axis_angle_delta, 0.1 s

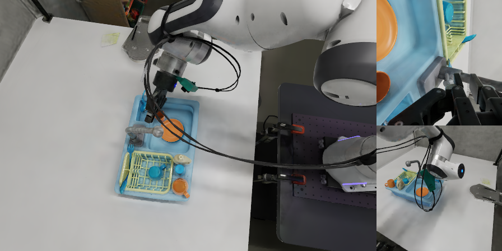R 681 -40 189, 29 84 -47, 11 46 88, 18. Camera 513 174 829, 5 -31 -95, -99 -15 0

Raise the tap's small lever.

position: 0.6 0.0 -0.7; rotation: 0.77 0.63 -0.12 3.2; gripper: 1.8
